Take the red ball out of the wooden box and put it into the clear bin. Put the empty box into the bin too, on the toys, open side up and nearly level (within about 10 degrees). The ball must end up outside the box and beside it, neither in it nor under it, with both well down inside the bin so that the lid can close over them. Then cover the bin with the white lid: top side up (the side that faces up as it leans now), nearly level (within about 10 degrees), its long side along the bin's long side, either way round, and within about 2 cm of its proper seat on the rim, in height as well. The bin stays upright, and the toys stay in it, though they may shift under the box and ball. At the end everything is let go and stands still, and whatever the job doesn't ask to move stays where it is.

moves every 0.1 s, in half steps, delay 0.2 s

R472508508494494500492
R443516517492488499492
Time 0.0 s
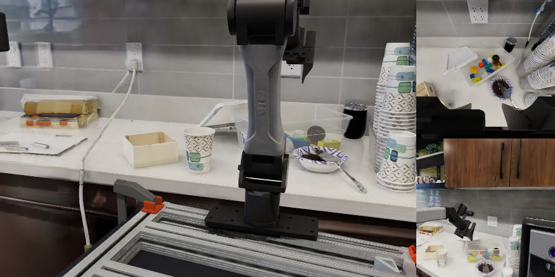C516 R546529489522566572596499472074

R449516514492488499500
R451526513486492499500
R445534515482492500500
R429538521480488498500
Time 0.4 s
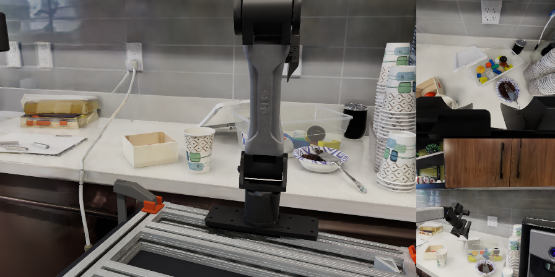C516 R537529492515567573598499481065

R450532516483492499500
R452530515485494497500
R446530517483492496500
R429534521482488497500
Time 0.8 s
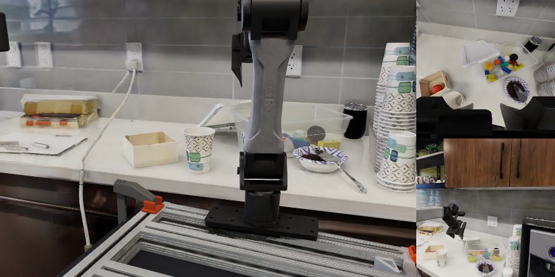C516 R526532495509572569599498489065

R449532514485492497500
R452532515485492497500
R445532515483492496500
R427536523480486496500
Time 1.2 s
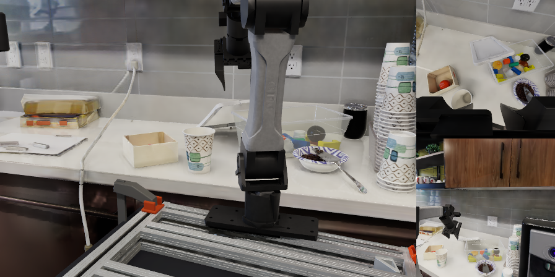C516 R515535498503576565600497498065

R446534514483492496500
R449534514485492495500
R443532517485490495500
R427536523483486496500
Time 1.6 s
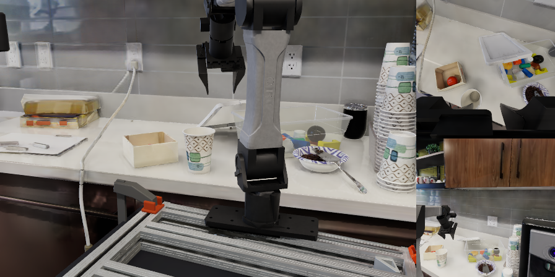C516 R504538500499580560600496507065

R446536514483490496500
R448540513483490496500
R440540516483488496500
R423544521482484497500
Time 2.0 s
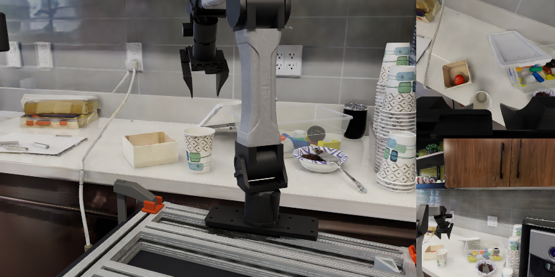C516 R494541504495583555599496515065

R441542511483488496500
R444550508482488497500
R441554511483488499500
R428562517482484497500
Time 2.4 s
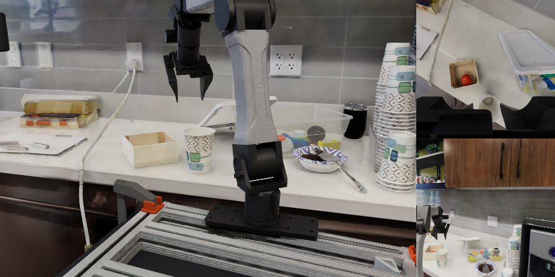C516 R483544507492586550597495523065

R444558505482488497500
R447564503483488499500
R447568506483486499500
R442576510483486499500
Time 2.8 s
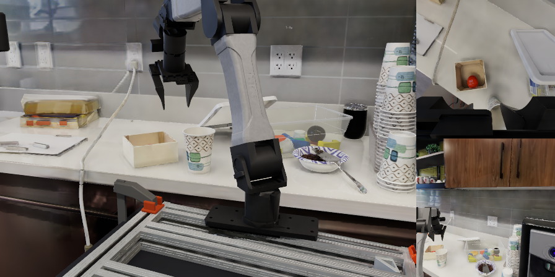C516 R473551510489589544595497530065

R451572505485488497500
R460568500485488497500
R469560503487490498500
R471556503490490498500
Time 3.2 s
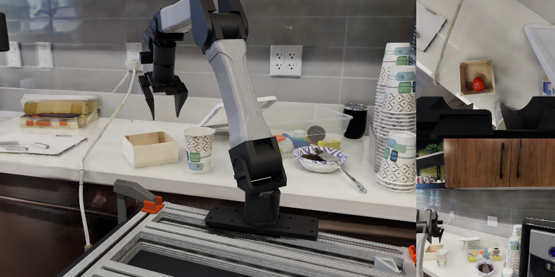C516 R466559512488591539594498535065

R476556499490490498500
R477552498490490498500
R480548498490492498500
R483544499492492496500
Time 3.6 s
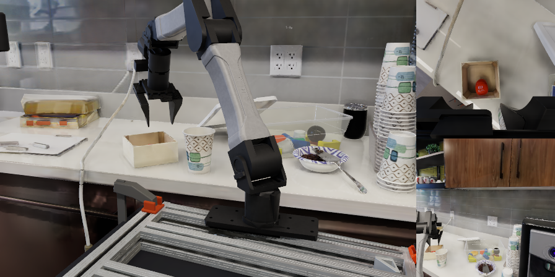C516 R463563513486592537593499538065

R485544497492492496500
R485544497492492496500
R485544497492494496500
R487540498493494498500
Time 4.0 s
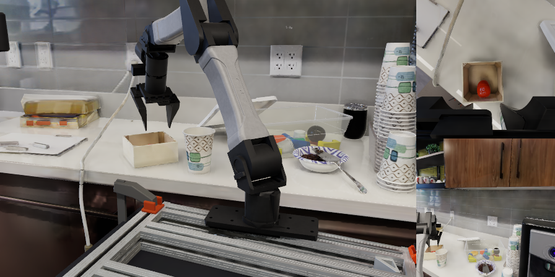C516 R461566513486592535592499539065

R490536495493494498500
R493532495493494498500
R496532493492496496500
R496532493492496496500
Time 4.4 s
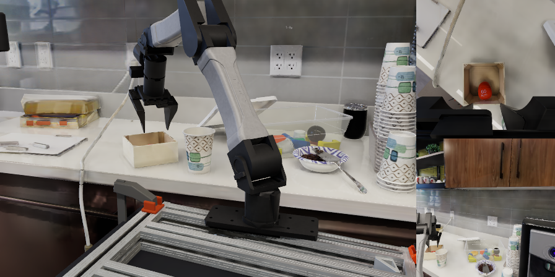C516 R460567514485592535592499540065

R496532493492496496500
R498528491495496497500
R498516494
R500506494
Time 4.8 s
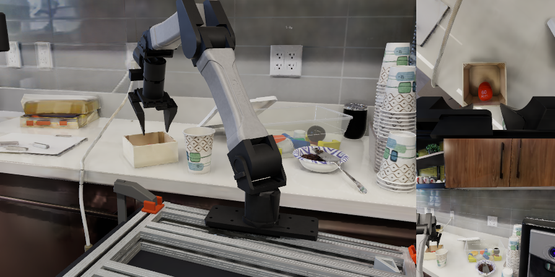C516 R459569514486593534591499541065

R502506496
R503506497
R503506497
R505506496
R505506496
R503506495
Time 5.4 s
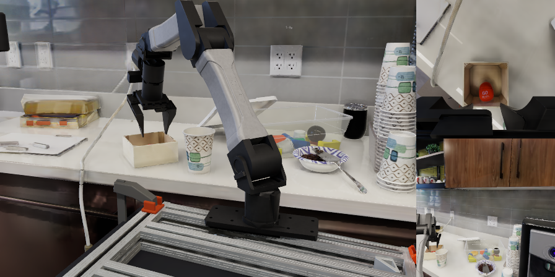C516 R459570513485593533591499542065

R503502497
hold
hold
hold
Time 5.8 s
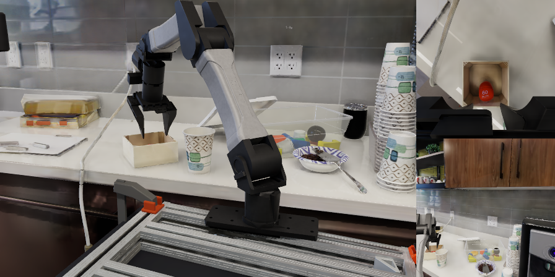C516 R459571513486593532591499542065

R505528493495500497500
R507558486490500495500
R507562486489500493500
R503570495490500495500
R496566508495500497500
R496546527501502502500
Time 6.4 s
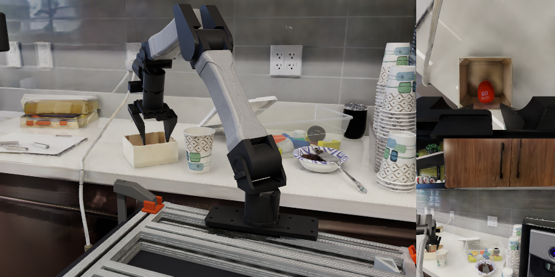C516 R460579512488595529591499542065

R497530542505504503500
R496526535
R490514532505500503500
R493500529505502503472
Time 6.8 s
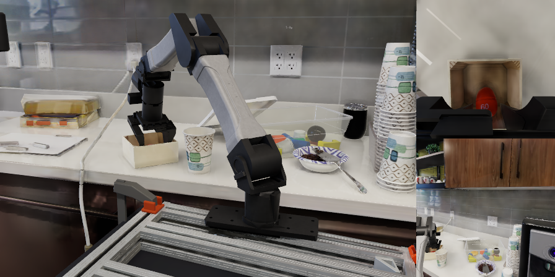C516 R458587514488595528591499542065

R494490526507502505472
R495486525507502505485
R497486524505502503500
R497486524505502503500
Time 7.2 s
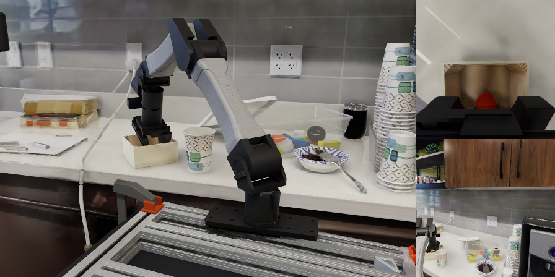C516 R458588514488595528591499542038

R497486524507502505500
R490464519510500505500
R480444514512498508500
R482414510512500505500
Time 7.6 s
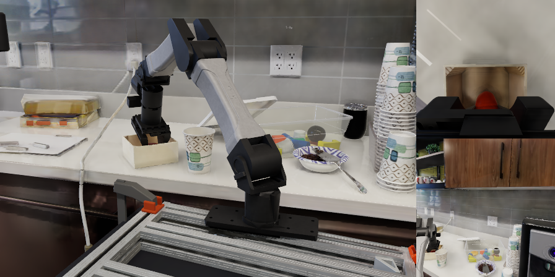C516 R457588516487594530591499542038

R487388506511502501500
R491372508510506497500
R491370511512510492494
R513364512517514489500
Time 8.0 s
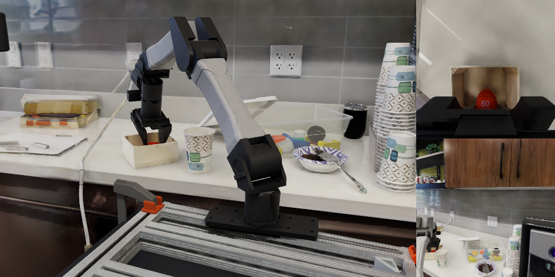C516 R458578516488595528591499542039

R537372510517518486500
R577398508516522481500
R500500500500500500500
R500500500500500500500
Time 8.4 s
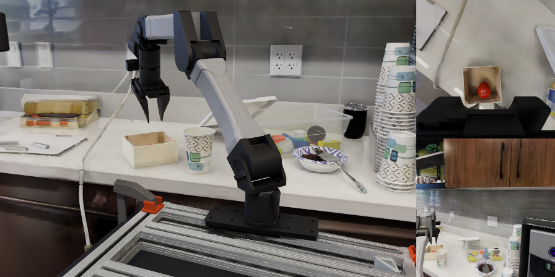C516 R460559517493594534592493538036

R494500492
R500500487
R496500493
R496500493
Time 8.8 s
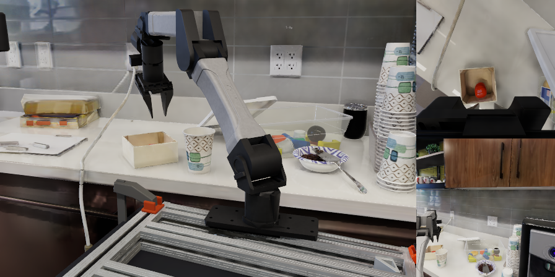C516 R462558518494593536593492536036

R490528485492496499529
R483556477485494497529
R477584470479494497515
R481582469479494494500
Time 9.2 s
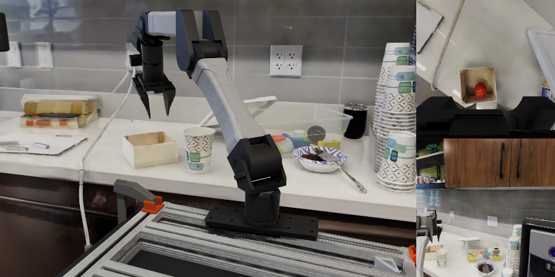C516 R461558518494593535593492536068

R483590467478492495500
R482584473482494500500
R488570476484494500500
R495568478486494499500
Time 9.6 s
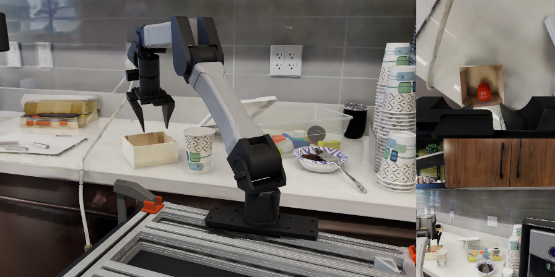C516 R458569516494596528592495539065

R496564483489494499500
R498558486489496499500
R501556483489496499500
R503552485490496498500
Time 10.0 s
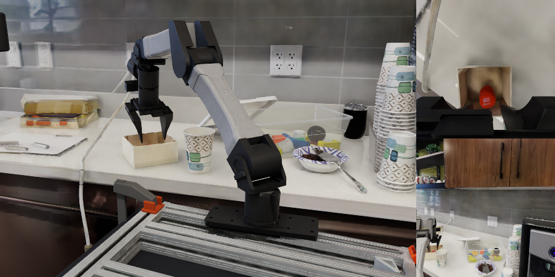C516 R457576516492596525591497541065

R504548483490496498500
R504544483492498496500
R504538483492498496500
R507538484493498498500
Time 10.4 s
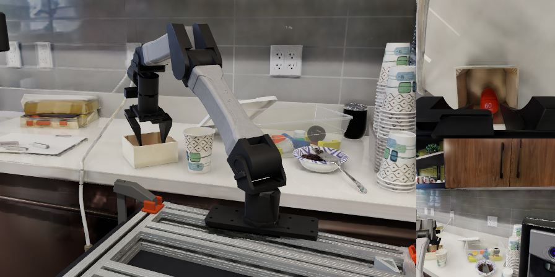C516 R456580516490597524591499542065

R507540486
R508538485495500497500
R510528487
R510522487
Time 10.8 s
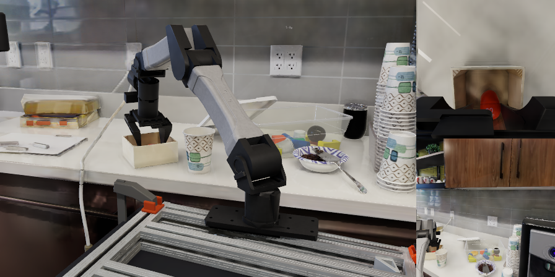C516 R456584516490597524591499542065

R510518487
R508516488
R508514488
R508514488
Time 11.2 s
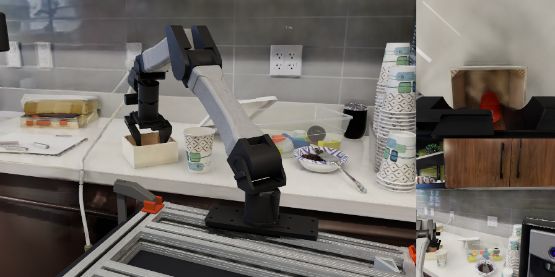C516 R456585516490597524591499542065

R508512491
R505508493
R503504497
hold
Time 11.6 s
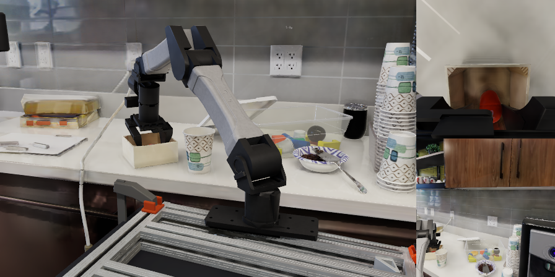C516 R457587514491597522591499542065

hold
hold
R509498498497500500490
R518498493496502498490
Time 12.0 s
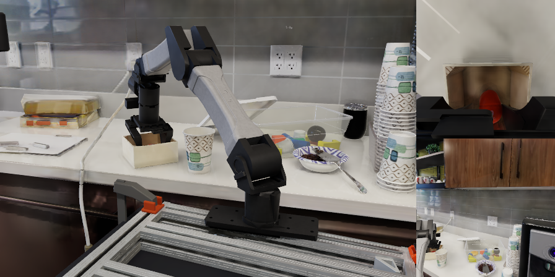C516 R457587514491597522591499542065

R518498493496502498480
R512496495496502498482
R506490500500500500491
R506490500
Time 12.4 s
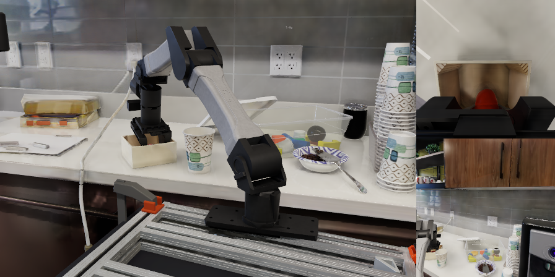C516 R458588514492598520591499542041

R504490502
R506490500
R489454512510498505500
R471420522519496510500
R471388527525498511500
R469360534532498512500
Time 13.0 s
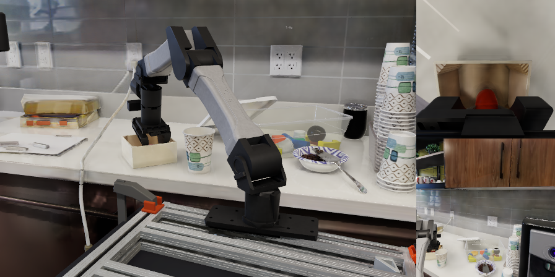C516 R459588513492598519591499542037

R478338529537502513500
R486332517540504510500
R509336511541508505500
R532350504538512499500
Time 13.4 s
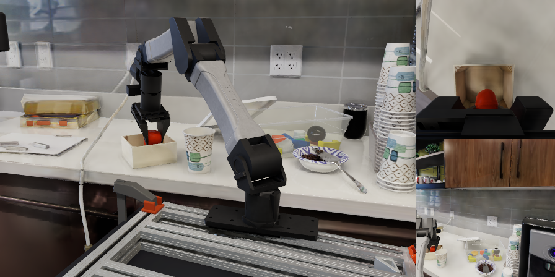C516 R458575516488595527591499541037

R555390503528516492500
R571422503518518487500
R584442502511518485500
R568458505511516488500
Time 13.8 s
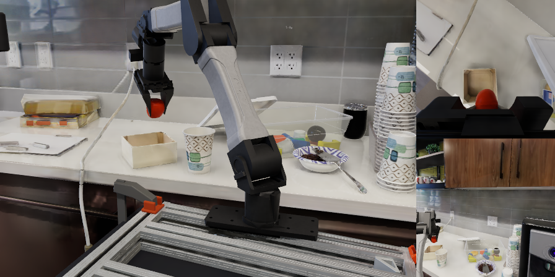C516 R463553516490590543593492537037

R568450505512514490500
R569442501514512488500
R581432499512512487500
R567440501512510490500
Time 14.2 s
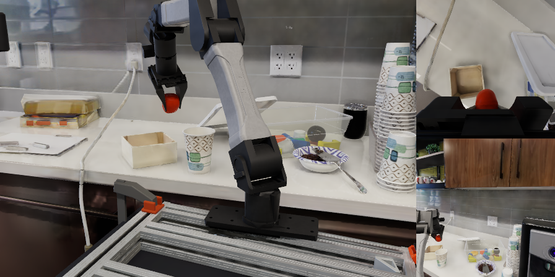C516 R474551516499590544595487529037

R569442504514510488500
R572444504512510487500
R585444501511512485500
R569448504512510487500
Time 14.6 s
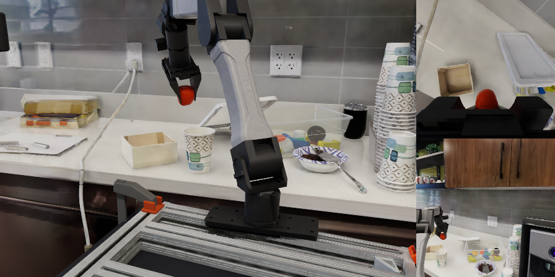C516 R485546517506589546595481523037

R570448506514510488500
R576452503512508487500
R588454504511510485500
R575458505510508487500
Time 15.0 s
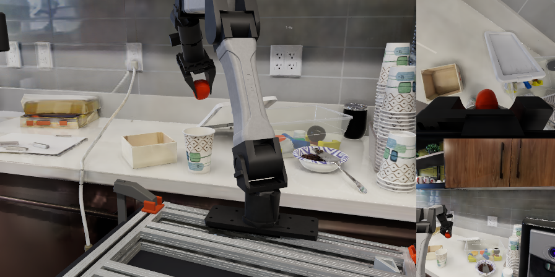C516 R495542518513587547596476517037

R575462507510508487500
R576464509510508487500
R586464511511508485500
R572464510512508487500
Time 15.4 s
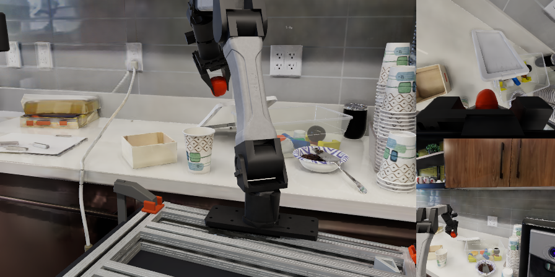C516 R509540519521586547595471512037

R572466510512506487500
R574470513512506487500
R587472516512508487500
R572472510510506487500
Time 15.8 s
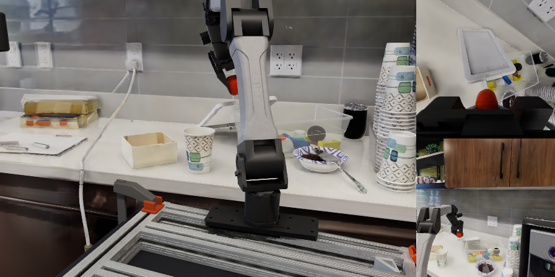C516 R521540522527583548594466506037

R572474510508506488500
R573478514510506487500
R582482519510506487500
R569486513505506488500
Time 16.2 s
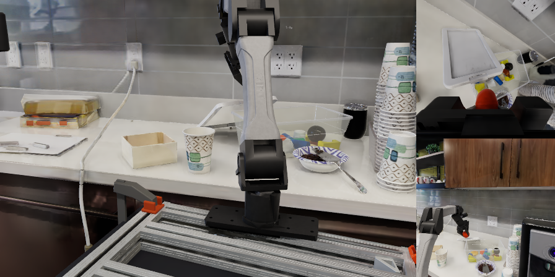C516 R533539525532581550593462500037

R570492511502506487500
R572496520504506486500
R584500528505508485500
R572504523501506486500
